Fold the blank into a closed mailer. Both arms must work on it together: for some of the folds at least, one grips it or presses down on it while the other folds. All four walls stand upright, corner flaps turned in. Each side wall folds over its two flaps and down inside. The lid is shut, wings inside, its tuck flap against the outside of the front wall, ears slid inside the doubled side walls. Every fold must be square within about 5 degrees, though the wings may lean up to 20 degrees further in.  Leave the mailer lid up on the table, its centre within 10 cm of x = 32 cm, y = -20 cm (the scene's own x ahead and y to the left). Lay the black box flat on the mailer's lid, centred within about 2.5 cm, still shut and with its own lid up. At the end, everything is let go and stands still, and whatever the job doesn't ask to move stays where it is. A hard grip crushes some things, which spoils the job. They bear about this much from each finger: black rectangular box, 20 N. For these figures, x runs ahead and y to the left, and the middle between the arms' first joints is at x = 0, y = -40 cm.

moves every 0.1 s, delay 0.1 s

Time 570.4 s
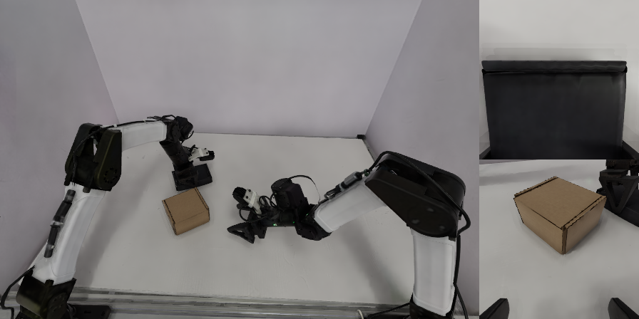C541 R497652359414544526529500596080 L458666413527596510535500406081

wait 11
L498483496
L497466493
L497455489499494500500
L498445486500488500500
L499436488502482500500
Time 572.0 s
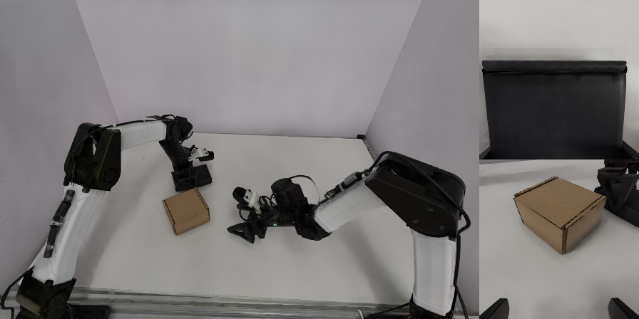C541 R497652359414544526529500596080 L457663411527596507538496408081

L499435488503479500500
L499449485503476501500
L497465482501474503500
L495476481501472503500
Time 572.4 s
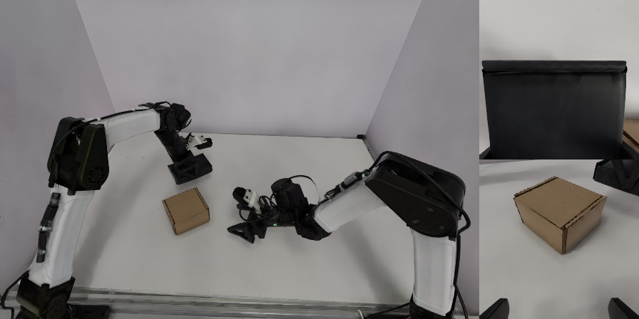C541 R497652359414544526529500596080 L458650405526596512555496417081

L496477486503470503500
L496475489505469502500
L497471492507469501500
L497470494508469501500
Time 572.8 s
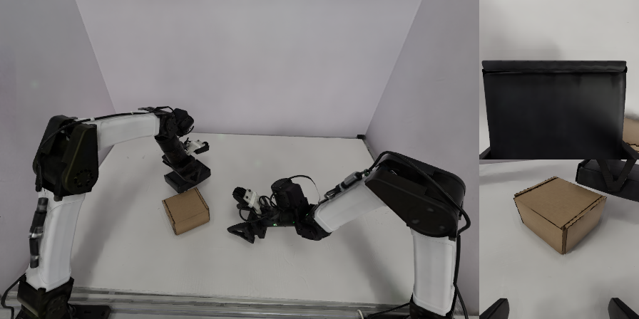C541 R497652359414544526529500596080 L459650398519597514574495433081

L497471493508469501500
L497472493508469502500
L496473492507468502500
L495473491507468502500
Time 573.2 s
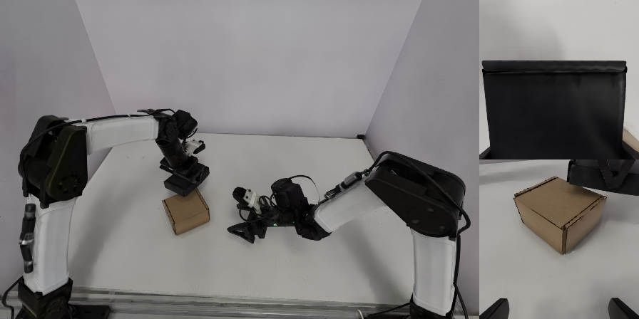C541 R497652359414544526529500596080 L460647392513597520589497454081

L494474490507468502500
L492478488506469502500
L492481486506470503500
L491484485505470503500
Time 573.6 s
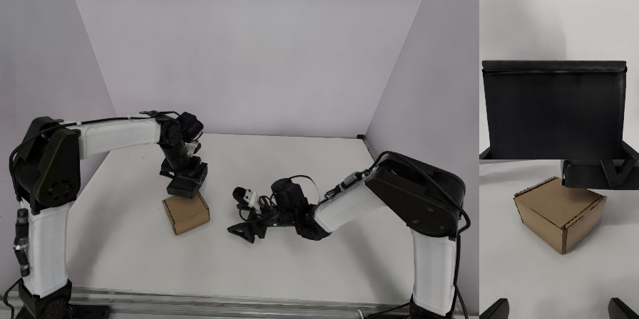C541 R497652359414544526529500596080 L461645388507597524598498479081

L490486484505471503500
L490486485505471503500
L489485485506471504500
L490485485506471504500
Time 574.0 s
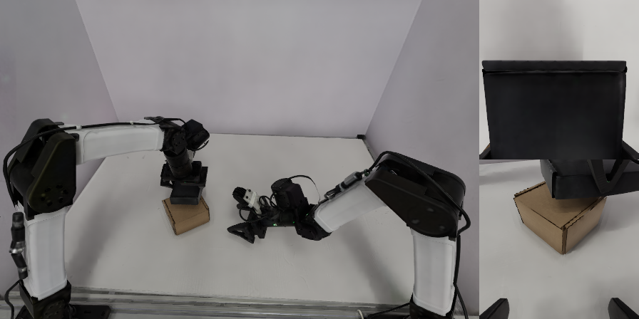C541 R497652359414544526529500596080 L462646381500597524600499503081

L489485484506471504500
L488484490506478504500
L487484492506479504500
L487484493506481504500
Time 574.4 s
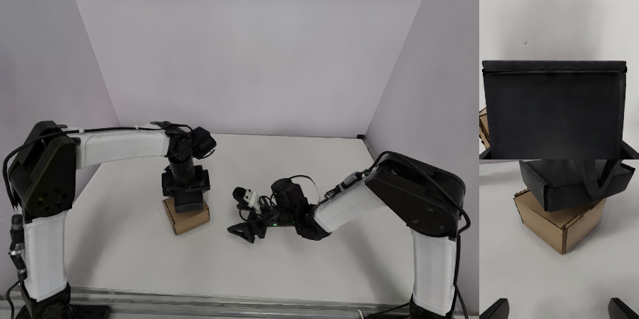C541 R497652359414544526529500596080 L462646376494597523597500523081

L488484492506482504500
L489484493506486504500
L489485495506487504500
L488487497506487504500
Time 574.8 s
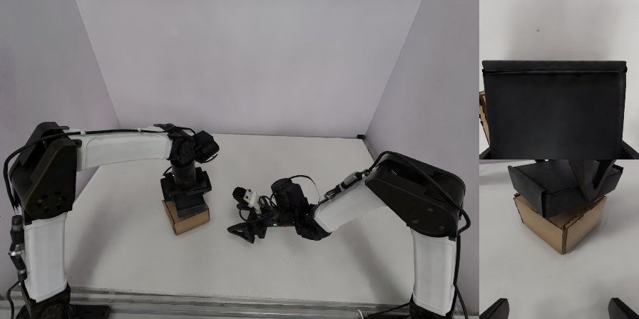C541 R497652359414544526529500596080 L463647373491597522593501536081

L487489497506487505500
L488490497505488505500
L488488499505491505500
L489487501505494505500
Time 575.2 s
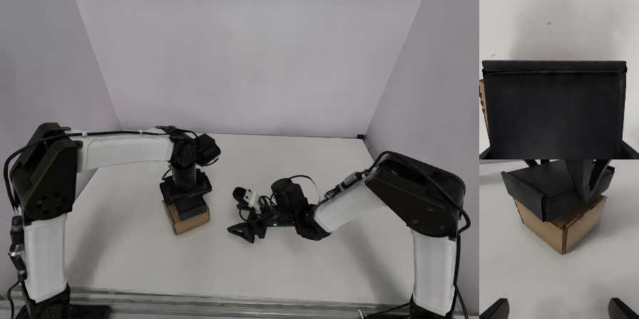C541 R497652359414544526529500596080 L462647372489597521589500545081

L488487502505496505500
L489487503505497505500
L489487503505498506500
L489487503505499506500
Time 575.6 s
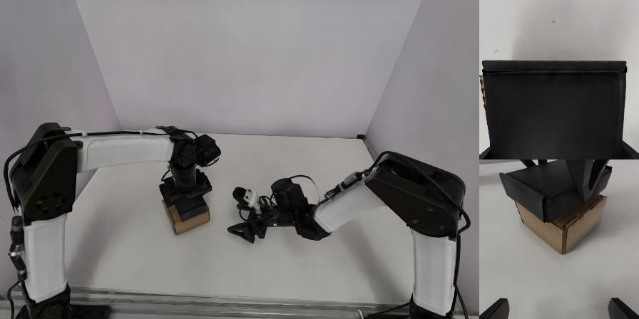C541 R497652359414544526529500596080 L462647372488597521588501548081

L491488503505499505500
L494488504504500503500
L497490504504500501500
L500493503
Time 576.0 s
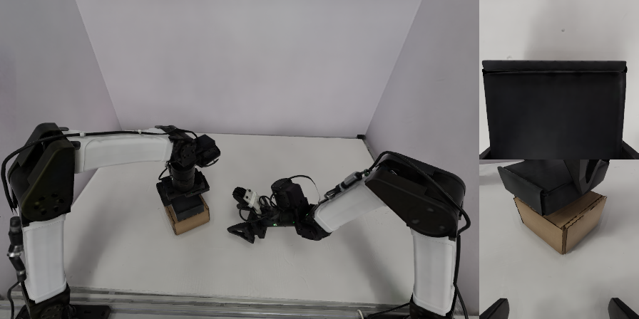C541 R497652359414544526529500596080 L459645372483596524588503548081

L502496503
L503499502
L503500501
L503500501
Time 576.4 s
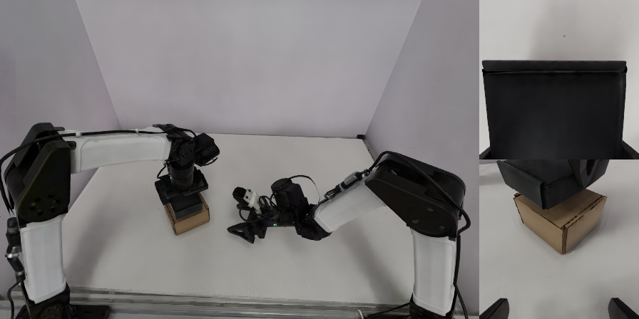C541 R497652359414544526529500596080 L459644372483595525588503548081

L503500501
L503500501
L502500501
L502501501
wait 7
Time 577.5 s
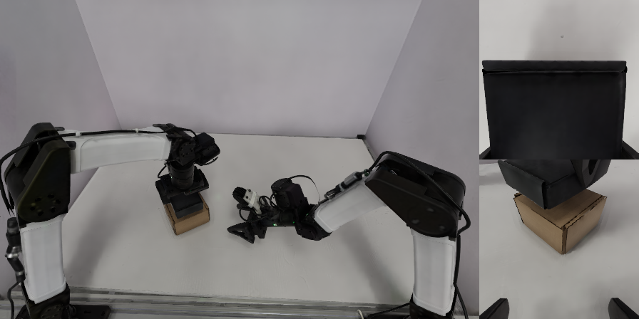C541 R497652359414544526529500596080 L459644372483595526588502548081

hold
L502504499
L503508498
L504511497
L504514497
L502515496
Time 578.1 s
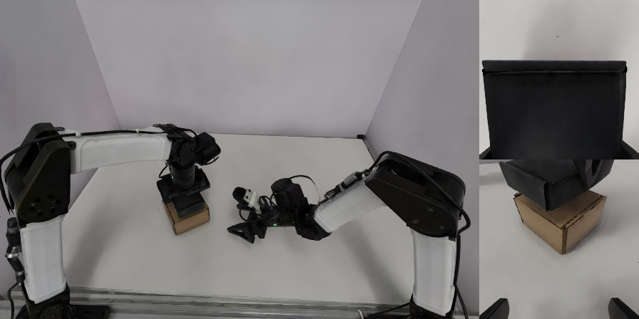C541 R497652359414544526529500596080 L461644373485595528588500547081

L499518495497499502500
L496520495497499503500
L495522494496499503500
L494525493496499504500
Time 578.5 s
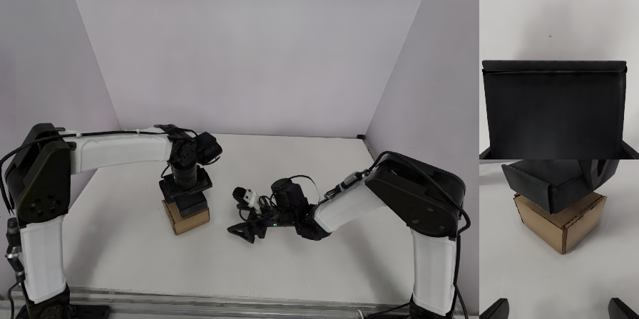C541 R497652359414544526529500596080 L462644374487595529588498547081

L493524492496499504500
L493522492496499504500
L494519493496499504500
L494517493496499504500
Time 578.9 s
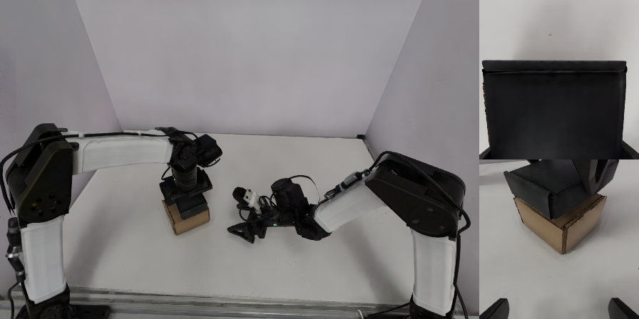C541 R497652359414544526529500596080 L462646373487595529588498547081

L494517493496499504500
L494516493496499503500
L495510495498499502500
L498504498
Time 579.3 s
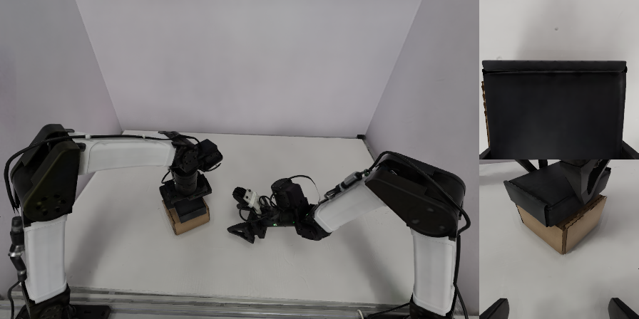C541 R497652359414544526529500596080 L461650372483595525588503548081

hold
L501498501
hold
hold
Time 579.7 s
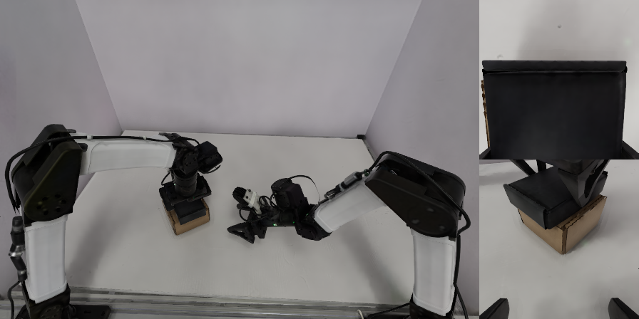C541 R497652359414544526529500596080 L461650372484595526588502548081

hold
hold
L500500500
L500501500
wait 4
L499502500
L499503500
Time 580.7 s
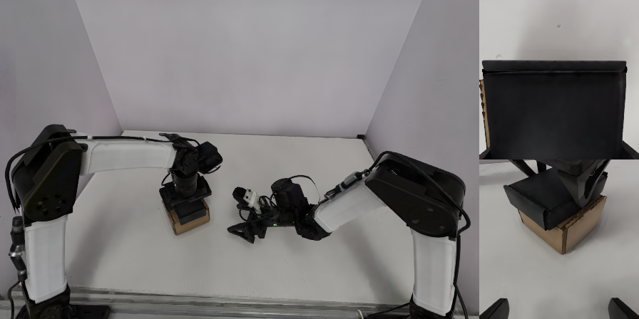C541 R497652359414544526529500596080 L461651372484595526588502548081

L499502501
hold
hold
hold
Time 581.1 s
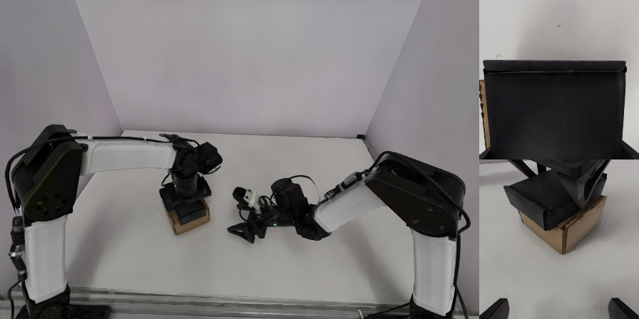C541 R497652359414544526529500596080 L461651372484595526588502548081

L499500500
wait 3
L499499500499500500508
L499499500499500501508
L500499500499500500506
hold
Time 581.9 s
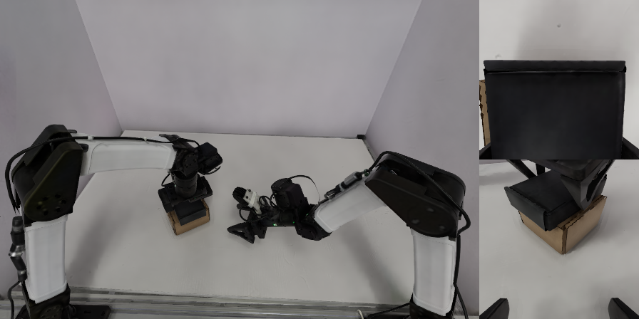C541 R497652359414544526529500596080 L461651372484595526588502548088

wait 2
L501494498
L502489497
L504485497
L505480498
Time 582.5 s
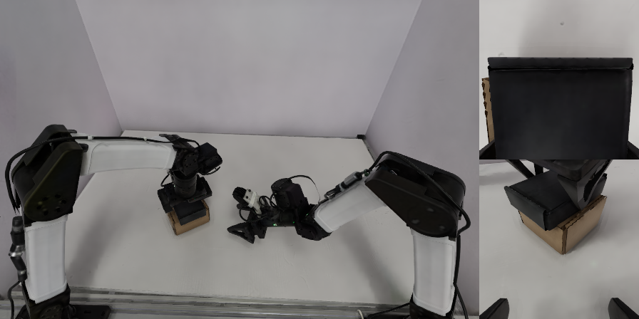C541 R497652359414544526529500596080 L460651371483595524588504548088

L506478497
L506477497
L506469495
L506460494502499498500
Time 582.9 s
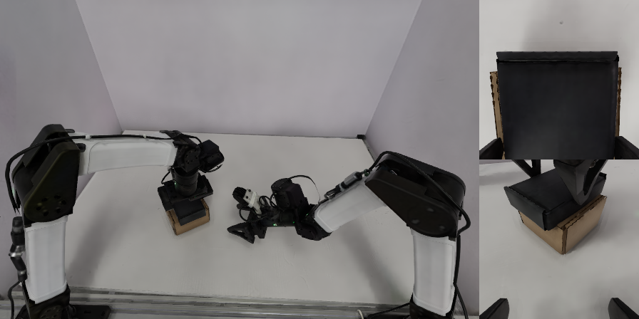C541 R497652359414544526529500596080 L461647370482596524588505547088

L507452493503499498500
L505449491503499498500
L495439482502499498500
L485431475
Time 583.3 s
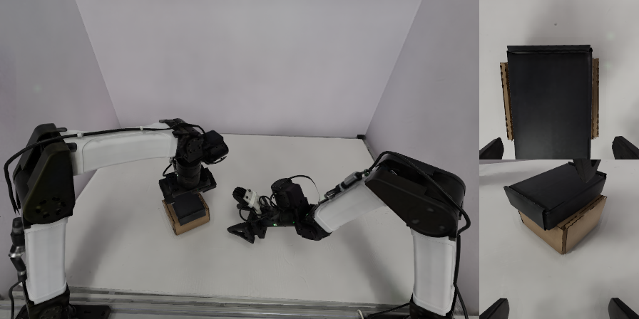C541 R497652359414544526529500596080 L465637368483596524588504547088

L484444478
L487460485502498499500
L491481491
L495492496
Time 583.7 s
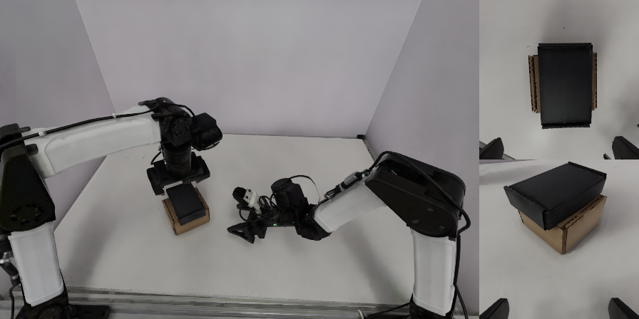C541 R497652359414544526529500596080 L461624363483596524588503547088

L498493498
L500493500
L500493500
L500493501
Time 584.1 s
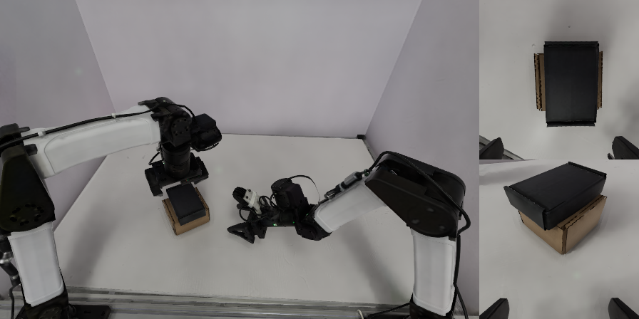C541 R497652359414544526529500596080 L461624362483596524588504548088

L500493502
L500493502
L500494502
L499497501
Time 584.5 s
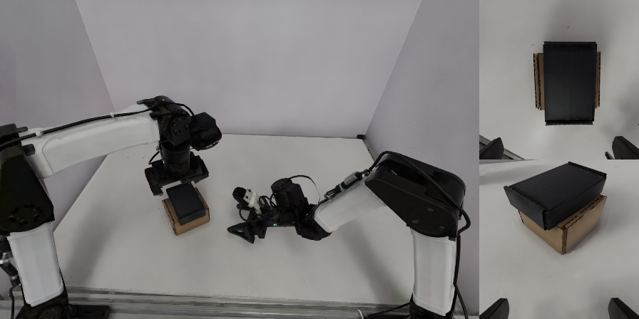C541 R497652359414544526529500596080 L461622362484595525588502548088

hold
hold
hold
L500502500
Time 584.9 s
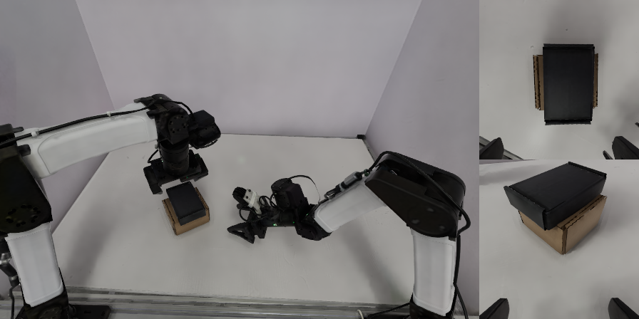C541 R497652359414544526529500596080 L461622363484595526588502548088

L500502500
L500502499
L500502500
L500502500
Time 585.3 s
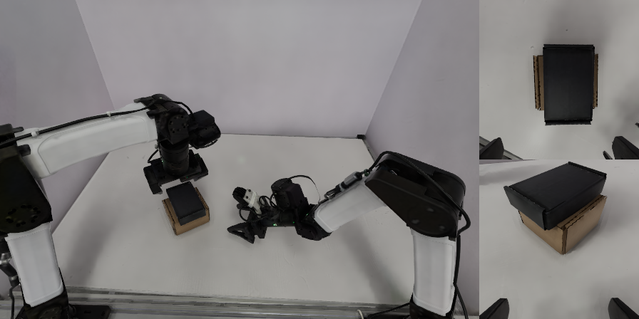C541 R497652359414544526529500596080 L461622363484595526588502548088

hold
L500502500
L500502500
hold
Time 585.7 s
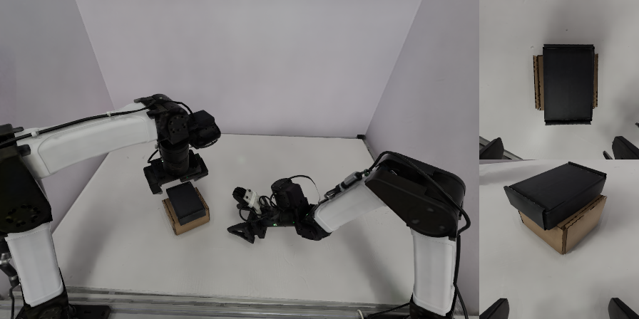C541 R497652359414544526529500596080 L461622363484595526588502548088

hold
hold
hold
hold
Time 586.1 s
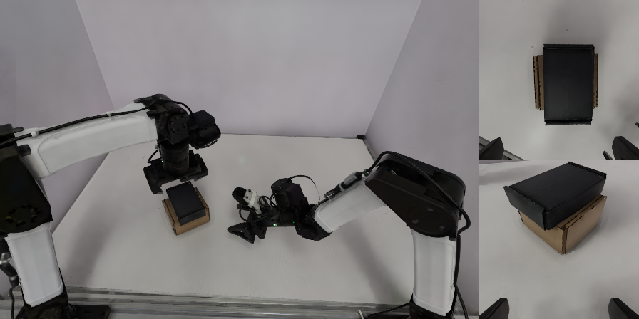C541 R497652359414544526529500596080 L461622363484595526588502548088

done
